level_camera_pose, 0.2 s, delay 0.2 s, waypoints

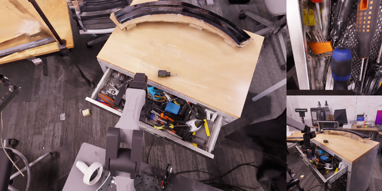R 5 846 217, 0 100 -5, 40 5 91, 53. Camera 770, -2 94 35, 100 2 0
R501711304500600495540505591053

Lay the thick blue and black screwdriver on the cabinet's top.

R501716306500600498542502591053
